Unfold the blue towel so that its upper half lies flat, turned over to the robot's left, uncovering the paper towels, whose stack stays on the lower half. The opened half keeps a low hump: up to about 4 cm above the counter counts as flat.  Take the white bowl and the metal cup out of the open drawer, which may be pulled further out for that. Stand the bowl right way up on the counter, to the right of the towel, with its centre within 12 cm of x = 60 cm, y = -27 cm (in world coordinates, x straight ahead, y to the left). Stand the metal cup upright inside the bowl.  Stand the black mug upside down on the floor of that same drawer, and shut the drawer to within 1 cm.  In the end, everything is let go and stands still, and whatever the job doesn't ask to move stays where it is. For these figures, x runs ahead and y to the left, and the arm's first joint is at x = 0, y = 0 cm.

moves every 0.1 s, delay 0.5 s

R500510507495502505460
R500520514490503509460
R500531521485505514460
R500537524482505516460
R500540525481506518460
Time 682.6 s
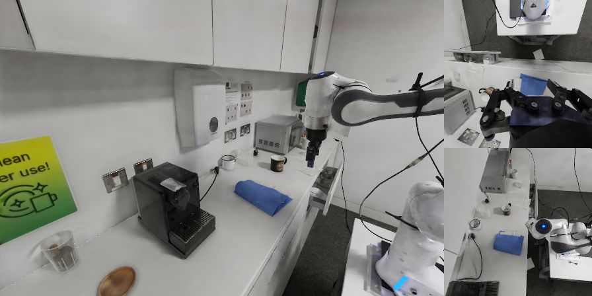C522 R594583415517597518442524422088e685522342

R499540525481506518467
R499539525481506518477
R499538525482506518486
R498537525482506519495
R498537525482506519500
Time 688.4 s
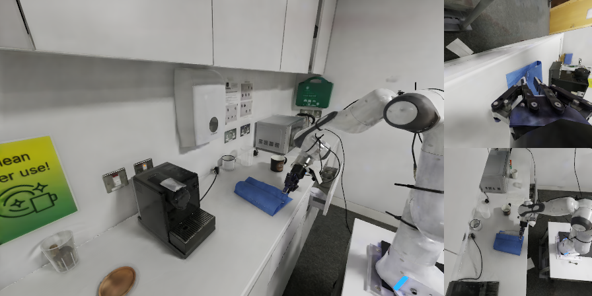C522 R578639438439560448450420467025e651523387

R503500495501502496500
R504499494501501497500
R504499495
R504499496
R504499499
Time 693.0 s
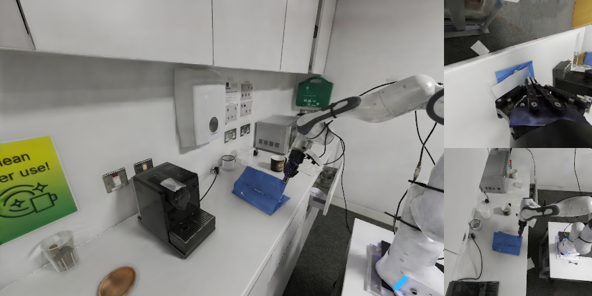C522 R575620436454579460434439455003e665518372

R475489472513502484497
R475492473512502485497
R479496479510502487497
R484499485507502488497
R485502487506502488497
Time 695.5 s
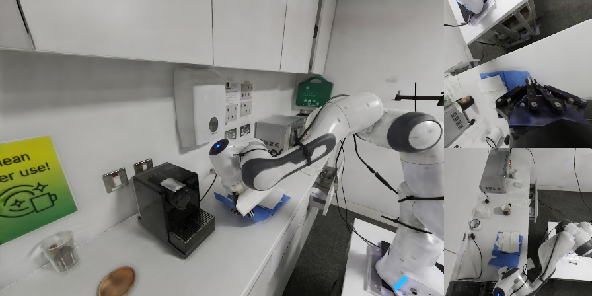C522 R527629389536591519423541451003e618535372

R497509502502501495497
R498509502503501495497
R498509501503501495497
R499506502502501495497
R500504503501500496497
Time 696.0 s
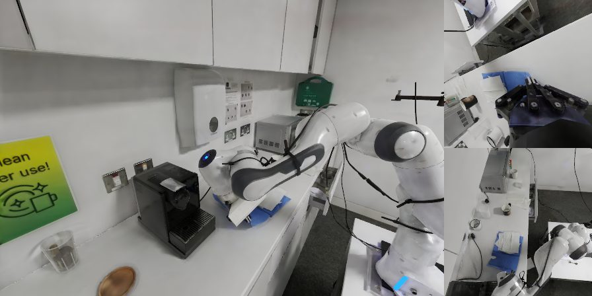C522 R525632387542588522425547454003e611542371

R501502504
R501501504
R502501504
R502501504
R503501504
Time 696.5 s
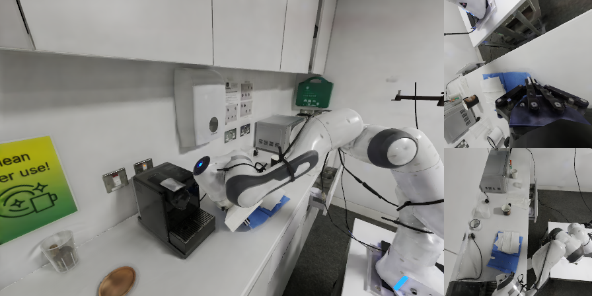C522 R523635386546586524426551456003e607546371

R502500503
R502500502
hold
hold
hold
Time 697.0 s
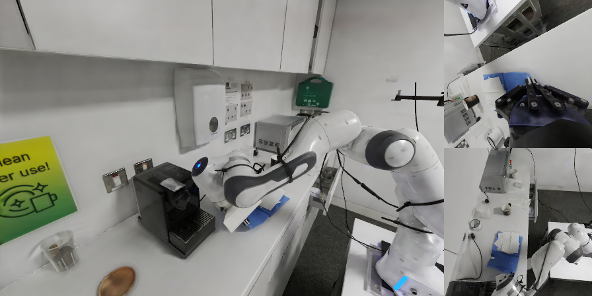C522 R523635386547585524427552456003e606547371

hold
hold
R501499503500503500497
R502499505500507501497
R502499505500507501497
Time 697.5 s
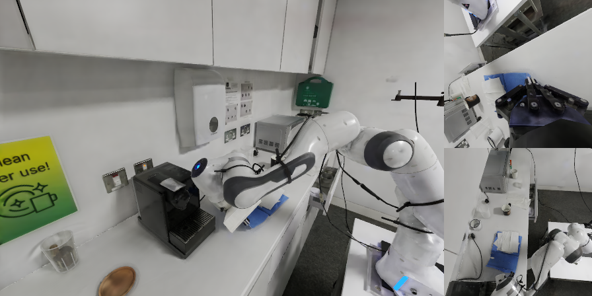C522 R524636387548585524427553456003e606548371

R501499501499507501497
R501499496499506501497
R501499494499505501497
R501499493499505501497
R501499493499505501497
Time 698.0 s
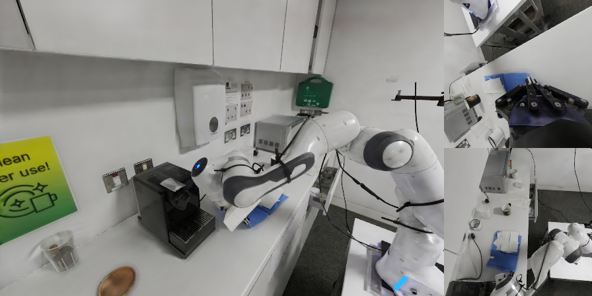C522 R524635388548584524427554457003e606548371

R501499494499505501497
R501499496499503500497
R500500497
R500500498
hold
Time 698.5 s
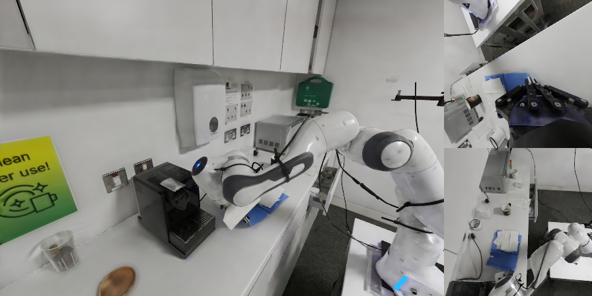C522 R524635390548584523426554459003e606548371

hold
hold
hold
hold
hold
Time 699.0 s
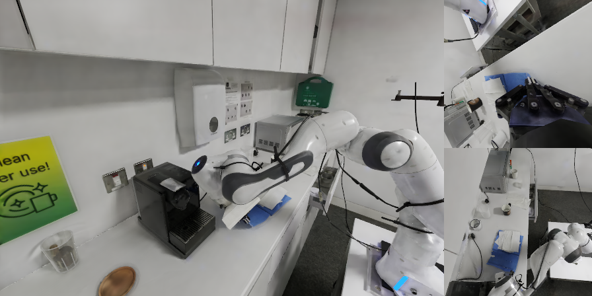C522 R524635388549585521425553461003e606548371

R499499500500500500540
R499498500500500500540
R495488496500500500540
R492478492500500500540
R494474493500499501540
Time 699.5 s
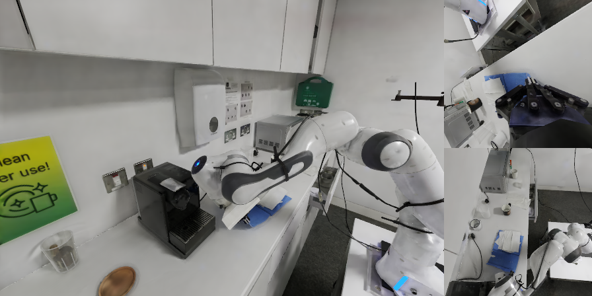C522 R524635388549585521425553461003e606548372

R498474495500499502540
R513483505499497503540
R527489515498496503538
R530494517498496503530
R538497522497495504521
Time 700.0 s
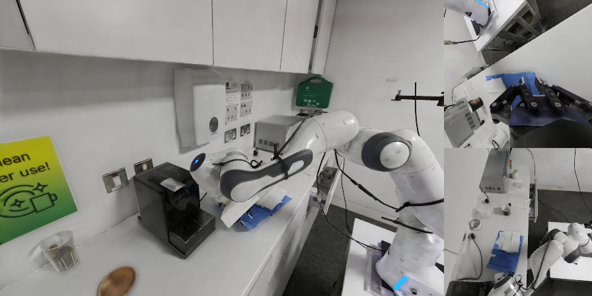C522 R524633387549585520425553461032e605549372

R545500524497494505512
R550501526497493505500
R555501527497493505500
R557501527497492506500
R557501527497492506500
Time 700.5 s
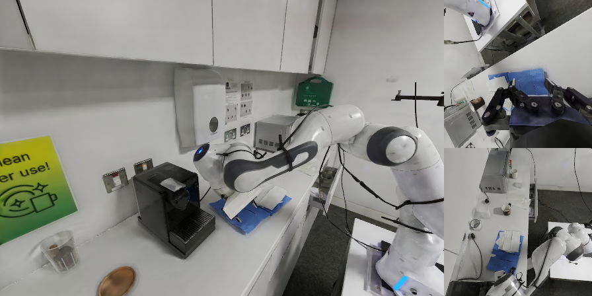C522 R526627390547586519423551460080e610544372

R558501527497493506500
R558502526497493506500
R557502526497493507500
R556502526497492507500
R555502525497492507500
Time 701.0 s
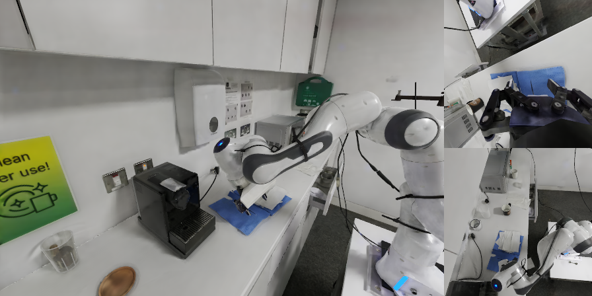C522 R538628400543589518423546455088e623533374

R554502524497492507500
R554502524496493507500
R553502524496493508500
R552502524497493508500
R552502523497492508500
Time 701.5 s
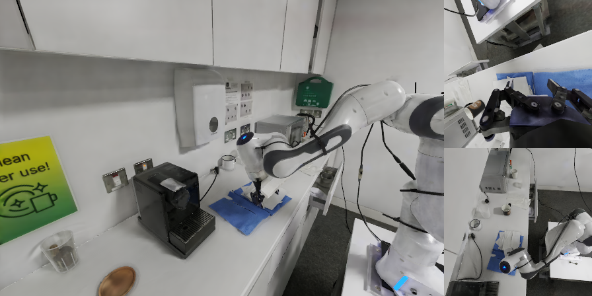C522 R554628411538591517423541450088e637524372

R552502522497492508500
R551502521497492508500
R550502521497492508500
R549502521497492508500
R548502520497492508500
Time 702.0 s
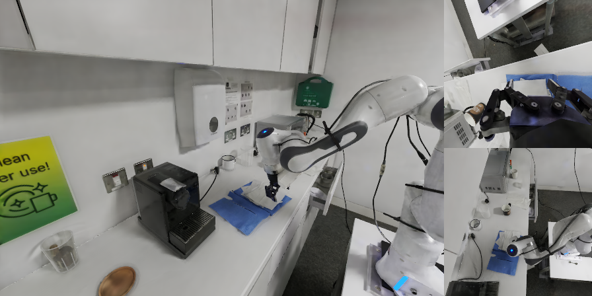C522 R568629420532593514423535446088e649520369

R547502520497492508500
R547502520497492508500
R546503519497492508500
R545503519497492508500
R544503519497492509500
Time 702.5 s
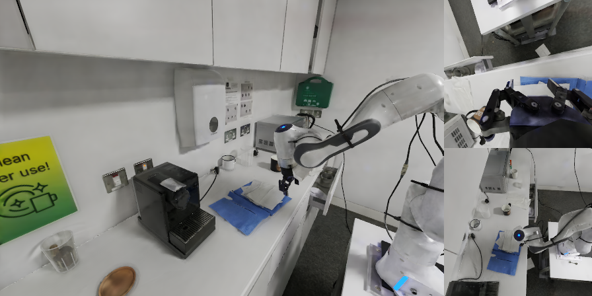C522 R586630432526596512425528441088e661518365

R543503519498492509500
R543503519498492509500
R542503518498492508500
R541503518498492508500
R540504519498492508500
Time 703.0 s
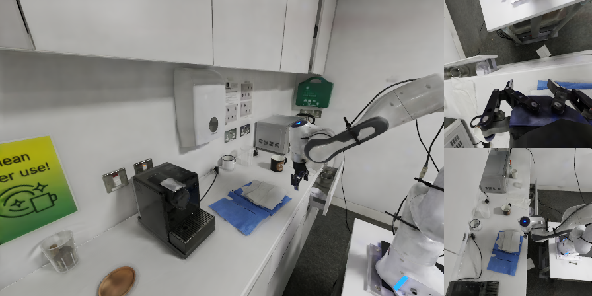C522 R602631443521597509426521436088e669517363

R540504519498492509500
R539504519498492509500
R539506519498492508500
R537509520499492508500
R536511522499492507500
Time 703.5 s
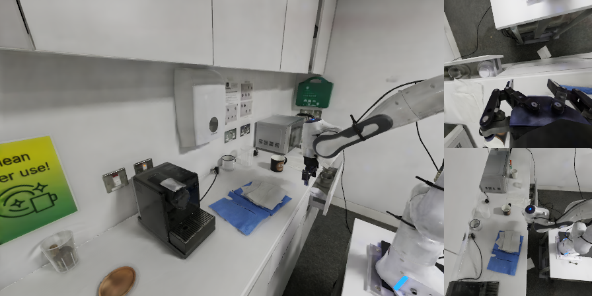C522 R618632453515599505428514432088e674518362

R534516524499493507500
R533520526499493506500
R532521529500493505500
R530525531500494503500
R529528532500494503500
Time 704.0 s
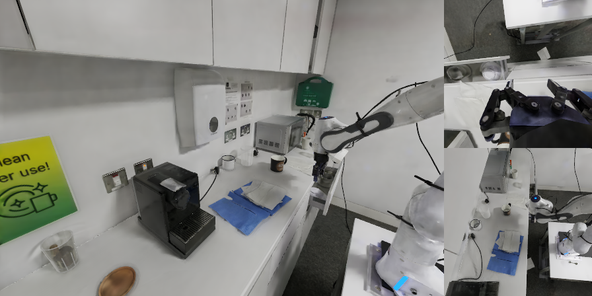C522 R633633462509600502430508429088e676518363

R528530532500495502500
R527534532501495501500
R527536532501496501500
R526537531502496500500
R526539532502496499500
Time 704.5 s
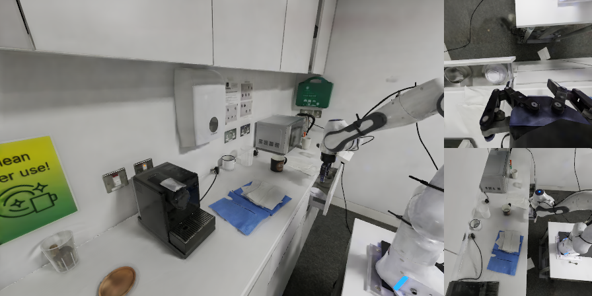C522 R647639471502600500433501426088e674518370

R526539531502496499500
R525540531502496499500
R526540531502496499500
R526540532502496499500
R521531526502496499500
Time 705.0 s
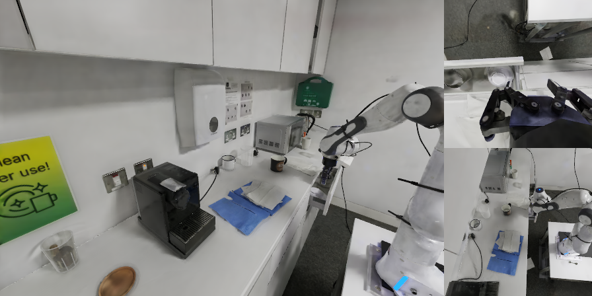C522 R656651481499600498434498425088e665520383

R519526523502496499500
R516521520503496499500
R515512513503496499500
R516506505503497499500
R515501500503497500500
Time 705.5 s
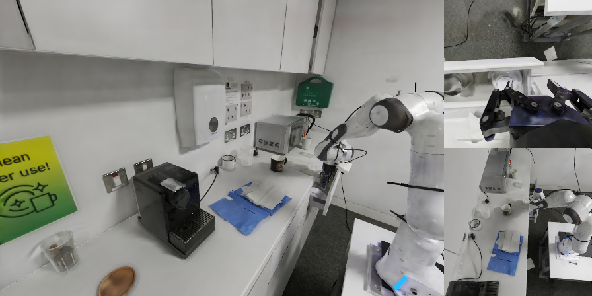C522 R663665489499600498434497425088e655527398

R514498497504497500500
R516497494504497501500
R517497490503497501500
R523497483503497501500
R528496477503497500500
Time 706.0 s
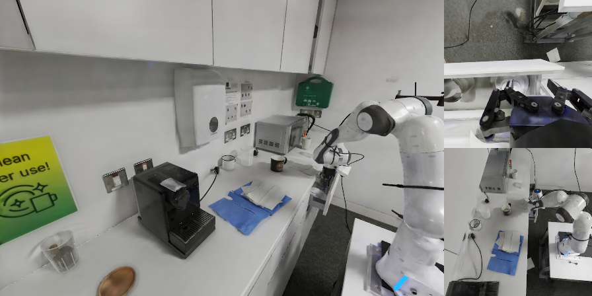C522 R668673493500600497434498425088e652532406

R537495468503497500500
R546495460503498500500
R551494454502498500500
R554494451
R551493452502498500500
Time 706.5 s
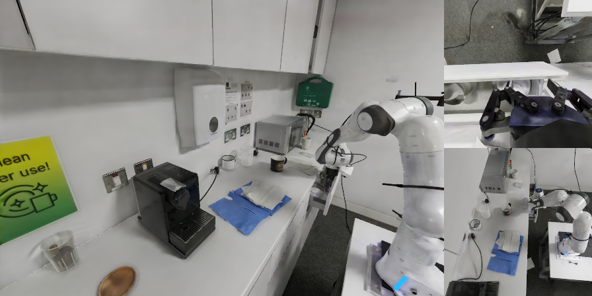C522 R671673493500600497435498424088e653532407

R547493455502497500500
R533493468503497500500
R520493481503497500500
R505494503503496500500
R495494522503495499500
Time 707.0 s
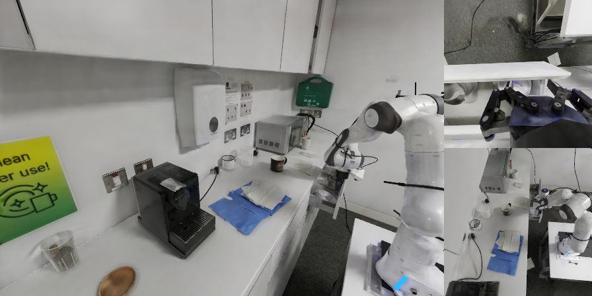C522 R684674484500600498435498424088e658529404

R492494529503495499500
R493497532502496499500
R496500529
R498501526
R499501523
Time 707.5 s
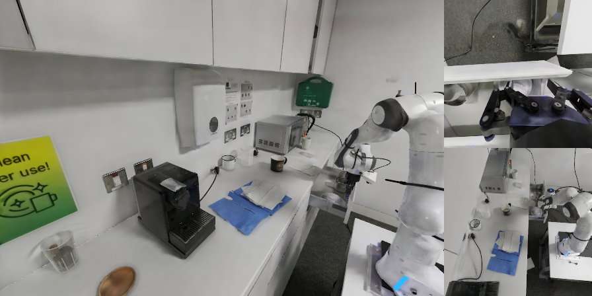C522 R693673478499600497434498425088e662528401

R500501519
R501500515
R501499512
R501499511
R501498510
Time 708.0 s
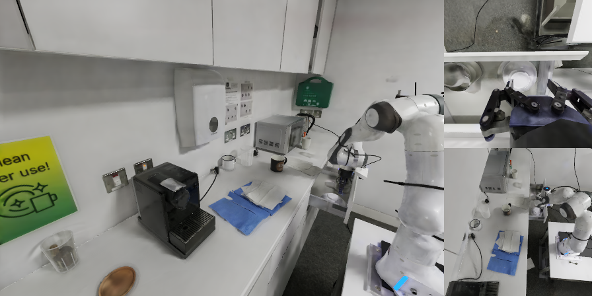C522 R689672488500600499437499423088e660530405

R501498510
R501498509
R502498506
R503498504
R504498502
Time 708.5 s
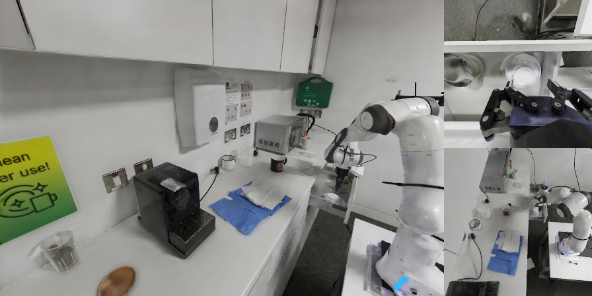C522 R688673493500600499437499422088e659533409

R504498501
R503498500
R503497500
R503497500
R502497500
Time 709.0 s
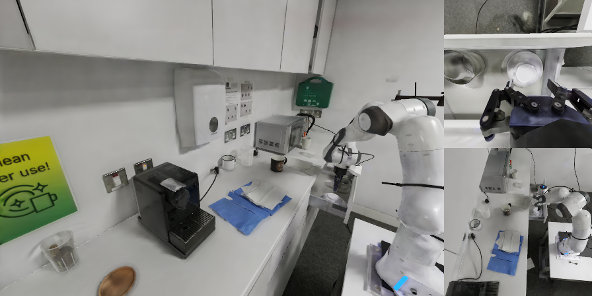C522 R687673496500600499437499422088e658534410

R500498500
R499498499
R499498499
R499498499
R499498499
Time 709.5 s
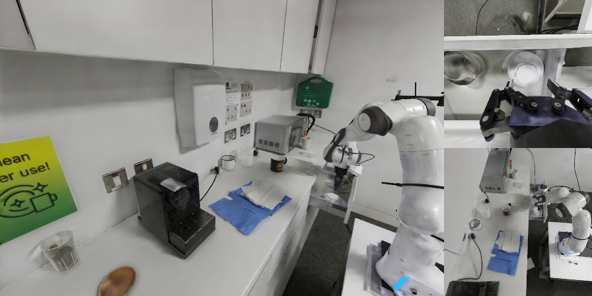C522 R688673496500600499436500423088e658534410

R499498499
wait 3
R500500498
R501501498
R501501498
R500513499
R499525500
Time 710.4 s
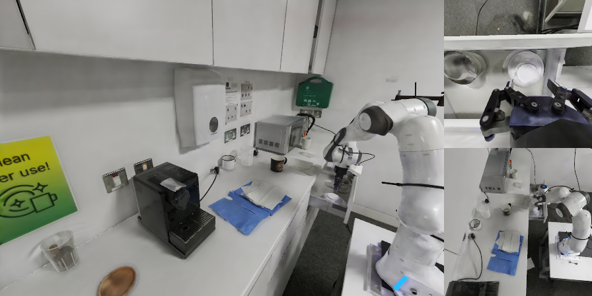C522 R688673497500600500436500423088e658534410

R500524501
R502530503
R504531504
R504531505
R504529506
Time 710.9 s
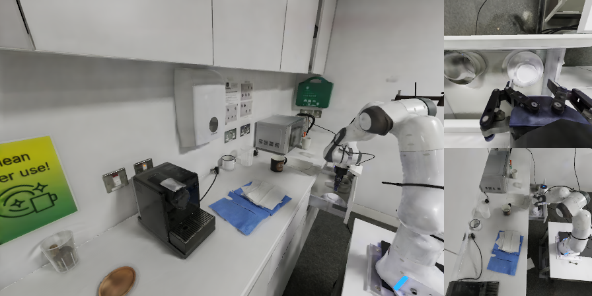C522 R687673496499600499437499422088e659534411

R504523507
R504520508
R504517509
R504517510
R505517510
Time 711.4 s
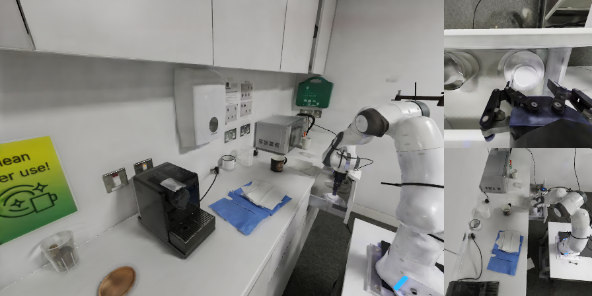C522 R686681495499600499437499422088e658537414

R505518510
R504518510
R504515510
R504513510
R504510510
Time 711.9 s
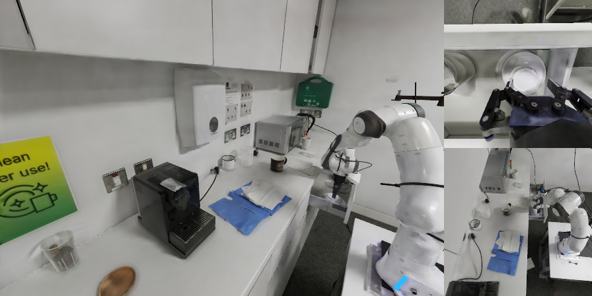C522 R686686494499600499437499422088e658539417

R504509510
R504509510
R504509509
R503509508
R502507506
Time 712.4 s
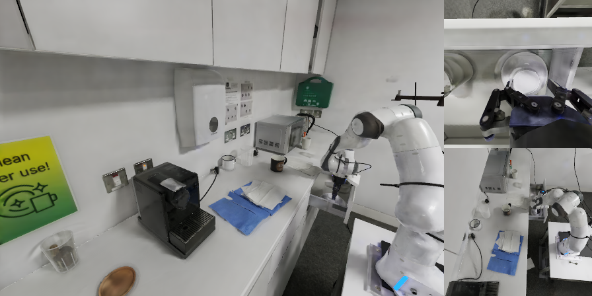C522 R686688494499600499437499422088e658541418

R501504504
hold
hold
R500497499
R500497498
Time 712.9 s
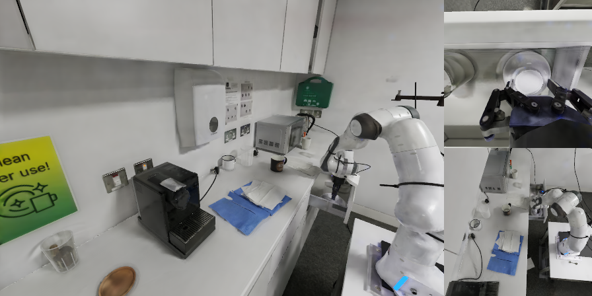C522 R687690496500600500437500423088e658542420

R500498498
R499498498
R499498498
R499498498
R499498498
R499498498
R499498498500500501460
R499498498500500501460
R499498498500500501460
R499498497500500500460
R499500497500500500460
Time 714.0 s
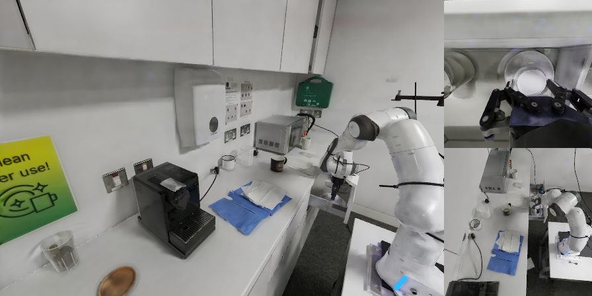C522 R687691497500600500437500423088e658544421

R499499498500500500460
R499499499500500500460
hold
hold
hold
